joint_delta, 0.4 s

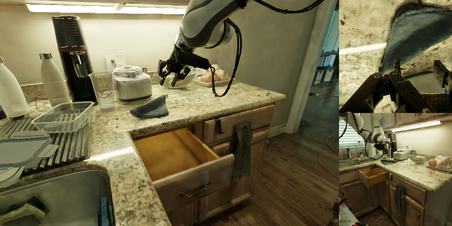R joints 44 32 -26 -94 23 152 21, 747 295 139, 47 16 -87, 17 95 27, 51. Camera 149 697 312, 76 -51 -40, -57 -82 -4

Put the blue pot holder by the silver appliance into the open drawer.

R496524507518517483513499
